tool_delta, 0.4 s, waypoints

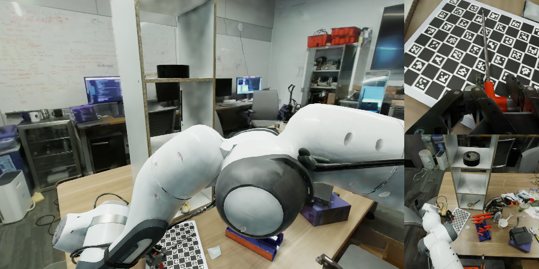R -145 589 535, 56 69 46, 64 -1 -77, 30. Camera 628, 0 29 96, 100 0 0

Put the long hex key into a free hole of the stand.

R497496505502499500498
